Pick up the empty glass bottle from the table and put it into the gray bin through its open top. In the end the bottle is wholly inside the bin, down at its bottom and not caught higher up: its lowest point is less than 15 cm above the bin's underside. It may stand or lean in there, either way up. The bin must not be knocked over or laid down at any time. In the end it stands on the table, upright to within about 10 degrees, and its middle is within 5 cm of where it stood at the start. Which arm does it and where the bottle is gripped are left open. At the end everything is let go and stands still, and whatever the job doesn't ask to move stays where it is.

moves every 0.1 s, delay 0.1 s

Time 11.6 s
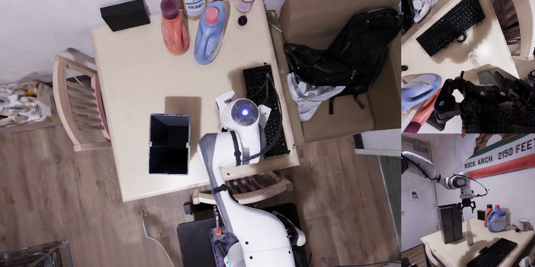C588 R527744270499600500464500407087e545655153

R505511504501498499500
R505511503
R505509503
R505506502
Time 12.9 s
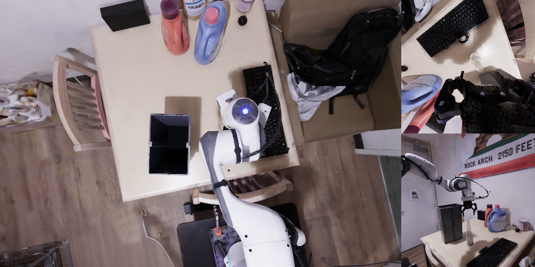C588 R529748271500600501466501406087e545656154

R499498498
R500498498
R500498498
R500498498
R500498498
R500499499
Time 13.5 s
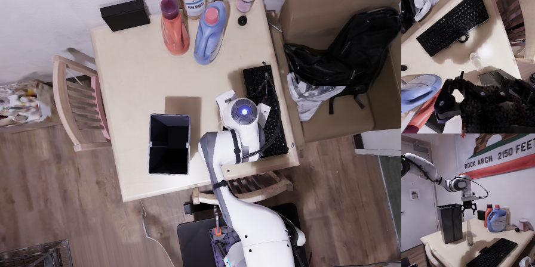C588 R529748271500600501466501406087e545655154

R500499499
hold
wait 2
R500510497499501500500
R500518496
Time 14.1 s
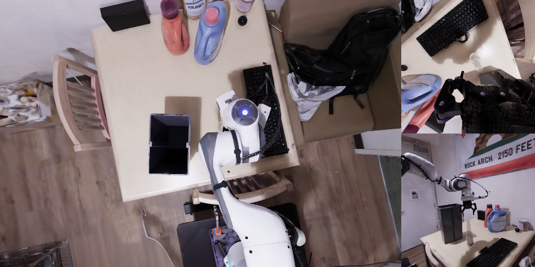C588 R529748271500600501466501406087e545655154

R500523495
R499522496
R499519498499501500500
R499516500
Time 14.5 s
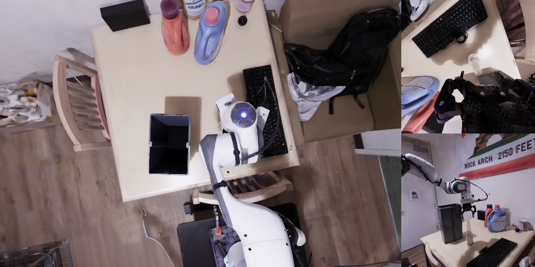C588 R529754268500600500466500406087e545655154

R499514502
R499514504
R499514504
R499515505
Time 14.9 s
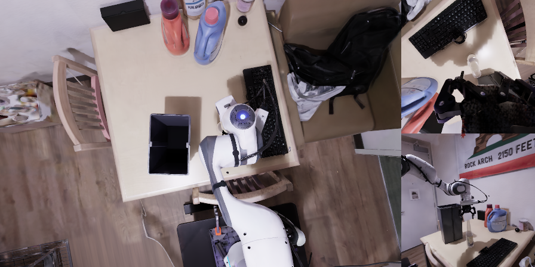C588 R529756267500600500466500406087e545655154

R499513505
R499510505499501500460
R499507506499501500460
R499505506500501500460
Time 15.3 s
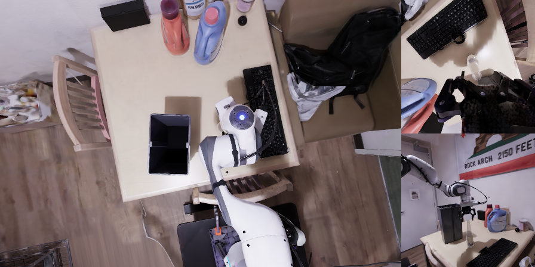C588 R529759267500600499466500406080e545656154

R499505506500501500460
R499504506500501500460
R499504506500501500460
R499503506500501500460
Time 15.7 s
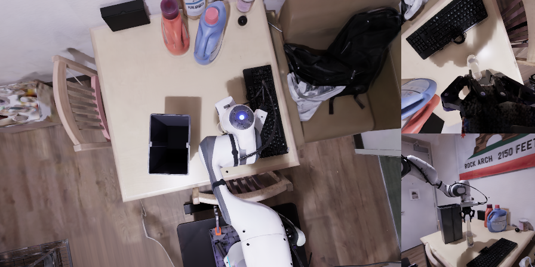C588 R529760267501600499466500406037e545656155

R499501506500501500463
R498500504500501501472
R499500502500501501472
R499500501499500501472
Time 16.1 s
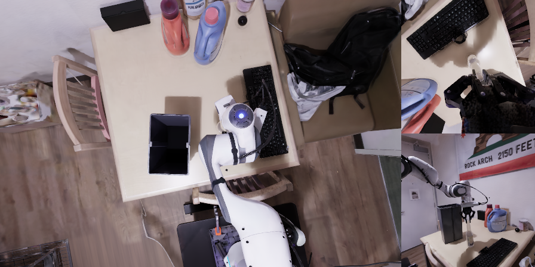C588 R529760269501600500466500406027e545657156

hold
hold
R499500498
R499500497
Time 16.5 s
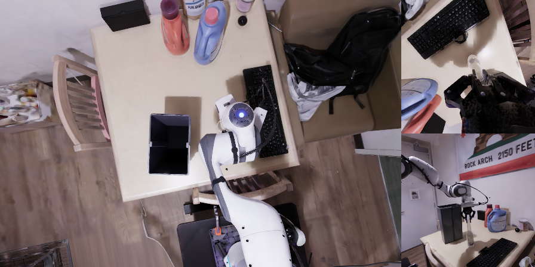C588 R529760269501600500466500406027e545657156

R499500497
R498500497
R498500497
R499500497
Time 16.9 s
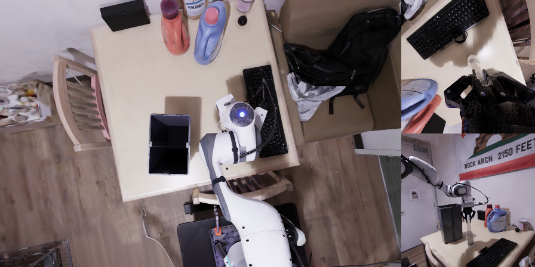C588 R529760269500600499465499406027e545657156

R499500498
hold
hold
hold
hold
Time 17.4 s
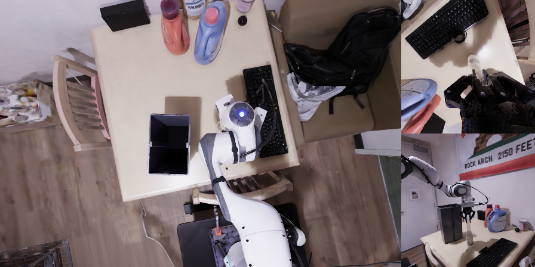C588 R528760269500600499465499406027e545657156

R500476498
R499452496
R496429494503498500490
R495412492505496501490
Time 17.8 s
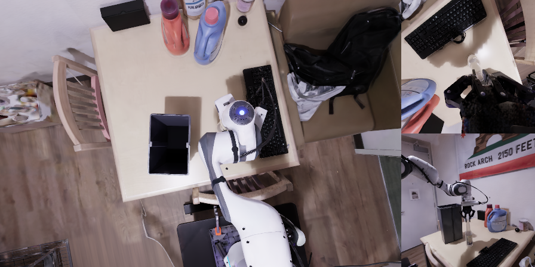C588 R528756268500600497466497406027e545656155

R497430492505497500490
R497431488505496500490
R497432487505496500490
R495426485506495500490
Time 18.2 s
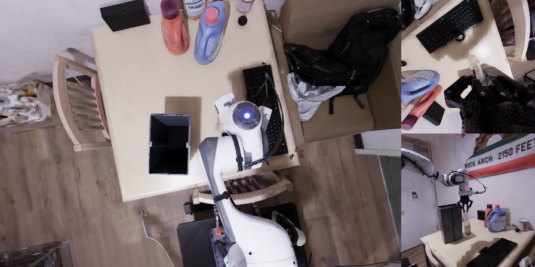C588 R526735266498600500470499405027e547652148

R493419483506494500490
R492415481507494500490
R491414480507494500490
R491416480507494500490
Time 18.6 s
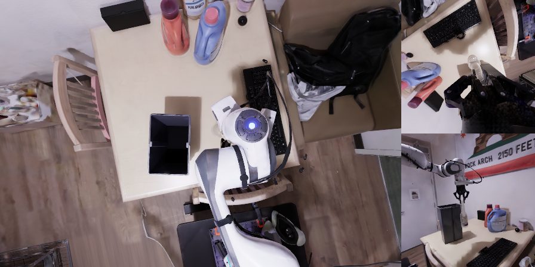C588 R522714261496600504476502403027e548649141

R490417480506494500490
R488419480506494500490
R486419481506495500490
R480422481507495500490
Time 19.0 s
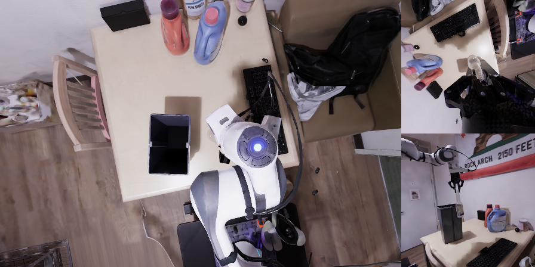C588 R518691254494600507483506402027e549647135

R475423481507495501490
R464432481507495501490
R454440480507495501490
R451459484506497501490
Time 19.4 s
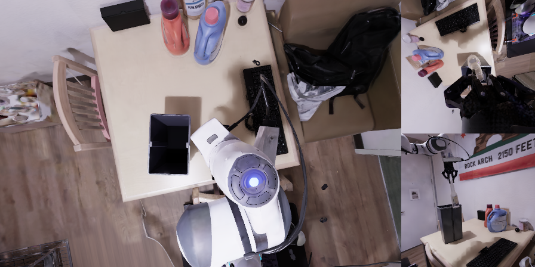C588 R509671246492599511491511401027e548647133

R451473487505499501490
R456485492504500501490
R468490497504502500490
R474493500504503500490
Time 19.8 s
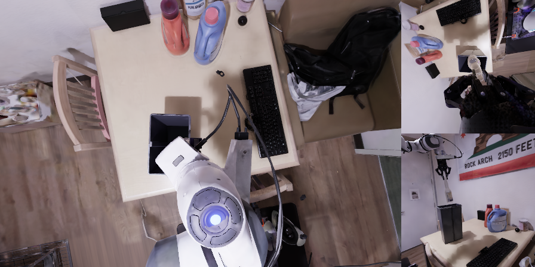C588 R494664239489599513498513401027e545647132

R478494502505503500490
R480494504505503500490
R482494505506503500490
R484494507506504500490
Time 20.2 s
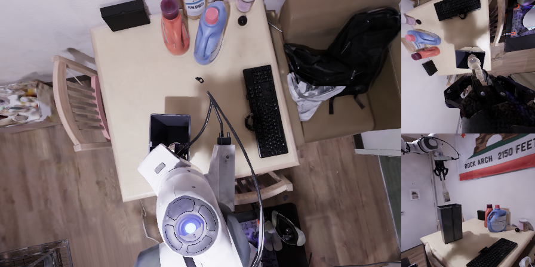C588 R487664236489599513500513401027e544647132

R487494508506504500490
R490494509506505500490
R491494509506505500490
R492494509506505500490
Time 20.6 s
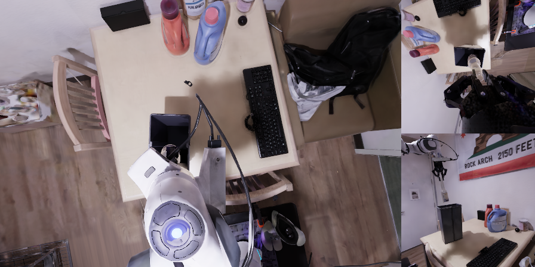C588 R482664234488598513501513401027e543647132

R491495509506504500490
R494495510506504500490
R496495511506505499490
R499494511506505499490
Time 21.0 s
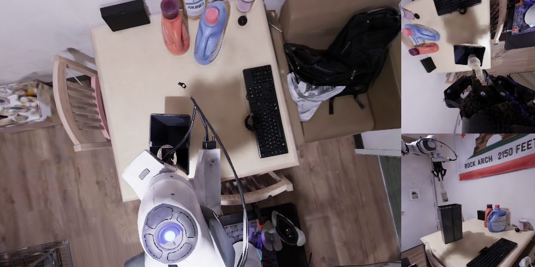C588 R480664234487598513502513401027e543647132

R500494511506505499490
R500494511506505500490
R501493511506505500490
R501495509505504500490
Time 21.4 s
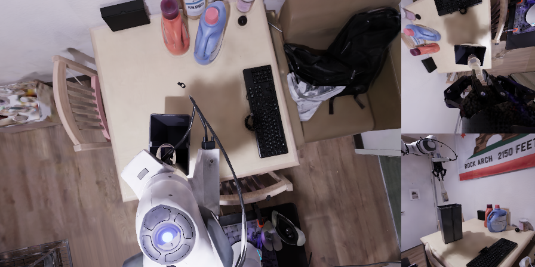C588 R480664235488598515500515401027e543647132

R501497505503503499490
R501498501
hold
hold
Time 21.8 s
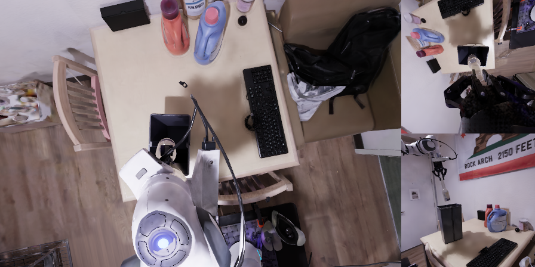C588 R479663237489598518497518402027e543647132

hold
R502499499
R502499499
hold
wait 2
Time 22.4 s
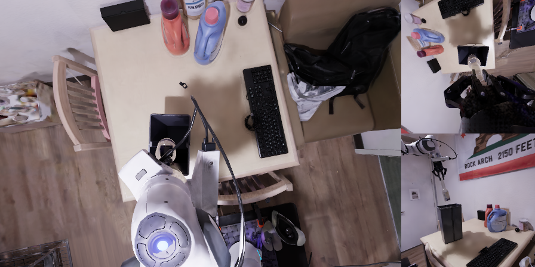C588 R480663237489598519497519402027e543647132

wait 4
R498515504499500500490
R496529509497500499490
R494540514497500498490
R492547517496500498490
R491549519497500498490
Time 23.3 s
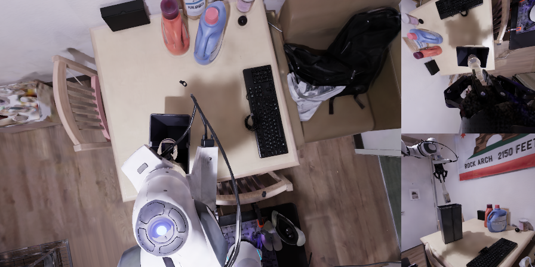C588 R479670238491598516497516401027e542647132

R491549519497500498490
R492548518497500498490
R492548516497500498490
R492547515497500498490
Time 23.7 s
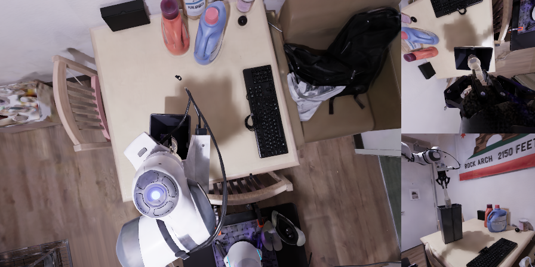C588 R477684242493599512497512401027e541648135

R493548514497500498490
R493548512497500498490
R493548511497500498490
R494548510497500498490
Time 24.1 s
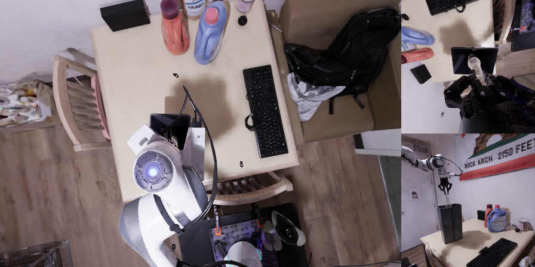C588 R476698245495600508498508400027e540649138

R494549509497500498490
R494549508497500498490
R495550507497500498490
R495550506496501498490
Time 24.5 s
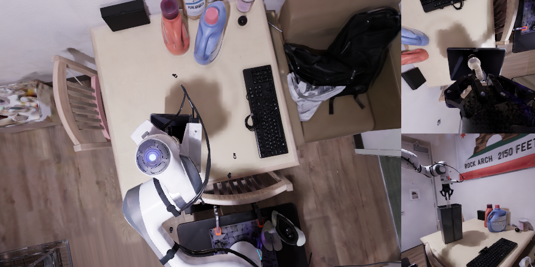C588 R475712247497600504498504400027e538651142

R496549505496501498490
R496549504497501498490
R497550503
R497549502
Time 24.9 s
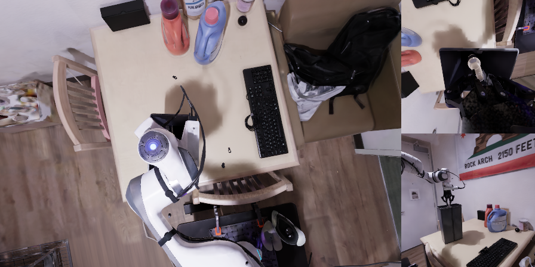C588 R474729248499600499498499400027e536653145

R498550501
R498549500
R498547500
R498535500
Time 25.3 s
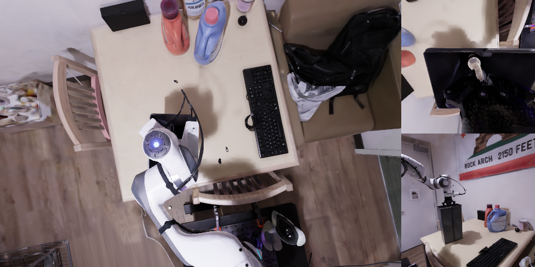C588 R474741248500600499498499400027e535654147

R498530500
R498525501
R498522501
R498521501
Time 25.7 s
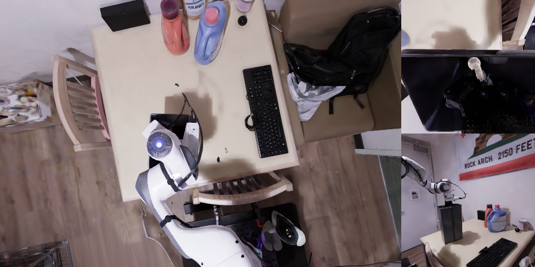C588 R474750248500600499498499400027e535655149

R498518501
R498516501
R498514501
R498513502
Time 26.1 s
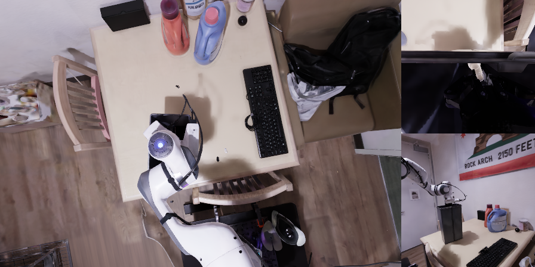C588 R474755248500600499498499400027e534655150

R498513502
R498513502
R498510502
R498507502
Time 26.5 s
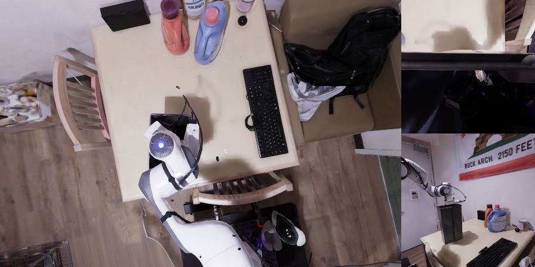C588 R474758248500600499498499400027e534656150

R498504502
R498503502
R498503501
R498502501
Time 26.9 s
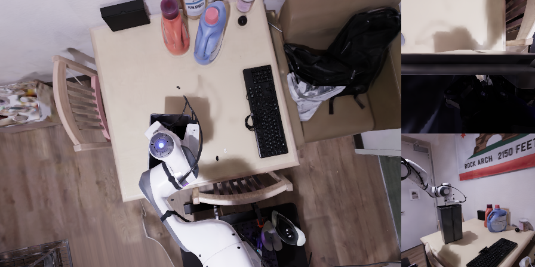C588 R474759248500600500497500400027e534656151

R498502500
hold
hold
hold
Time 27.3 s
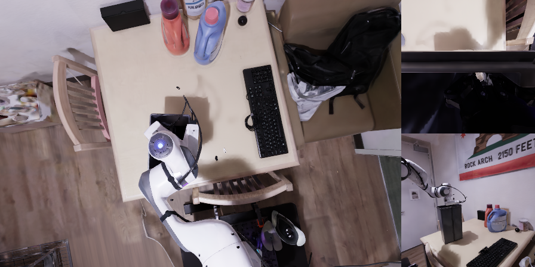C588 R474759248500600500497500400027e534656151

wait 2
R500501500499500500521
R500501500499500500521
R500501500499500500521
R500500501499500500514
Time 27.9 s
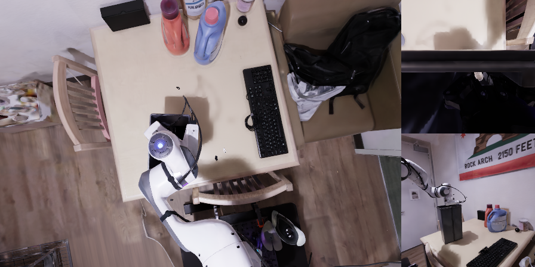C588 R473759248500600500497500400038e534656151

R500499501500500500505
R500498501
hold
hold
hold
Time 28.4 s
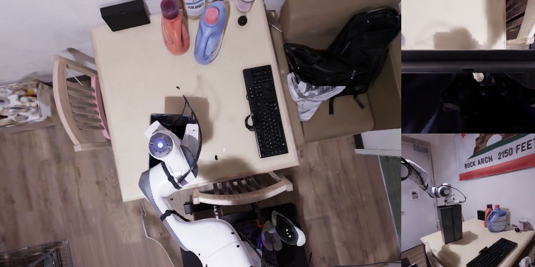C588 R473759248500600500497500400048e534656151

hold
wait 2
R501476499499500500518
R501451499499500500518
R501429499499500500523
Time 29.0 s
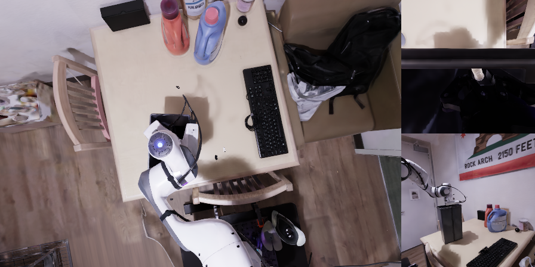C588 R473756249500600500497500400059e534656150

R501415497499500500514
R501411495499499500513
R501413494499499500507
R500416495499499500513
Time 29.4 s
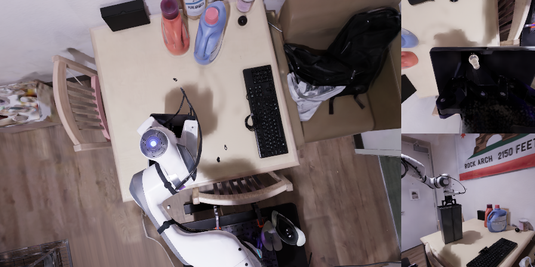C588 R473734250501600500497500400078e535654148

R500419496499499501507
R500444498499499501506
R499468498
R499489498
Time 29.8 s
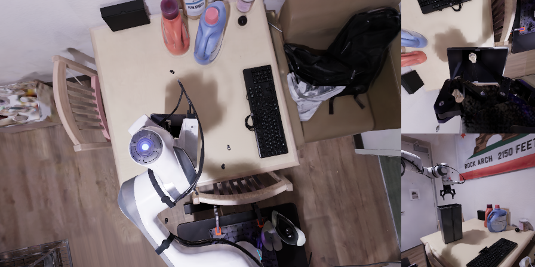C588 R474712249500600501496501400088e536653146

R499499498
R498502498
R498501498
R498500498
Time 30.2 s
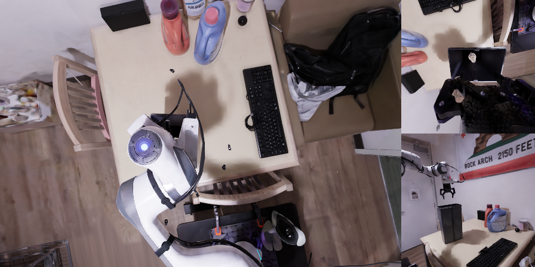C588 R474711249501600501496501400088e536653147

R498499499
hold
hold
hold
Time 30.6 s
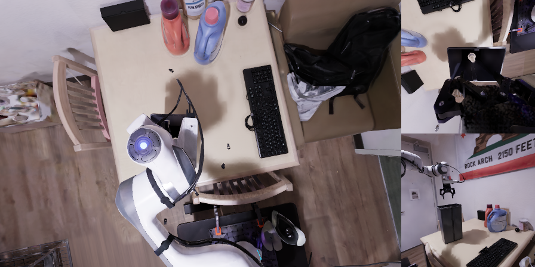C588 R473711249500600500497500400088e535654147

hold
hold
hold
hold
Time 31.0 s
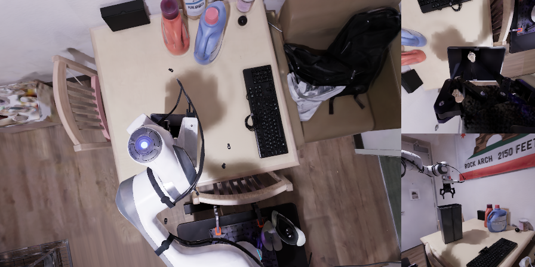C588 R473711249500600500498500400088e535654147

hold
hold
hold
hold
